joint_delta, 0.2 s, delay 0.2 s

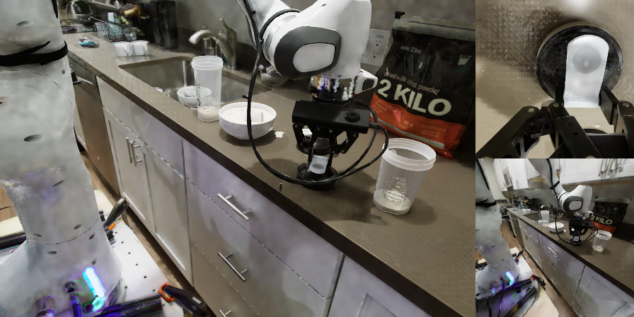R joints -17 5 2 -136 11 147 -55, 515 -123 47, 13 8 -99, -53 85 0, 42. Camera -30 -484 416, 55 66 -51, 78 -63 2

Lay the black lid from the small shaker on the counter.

R501500498500496494503540
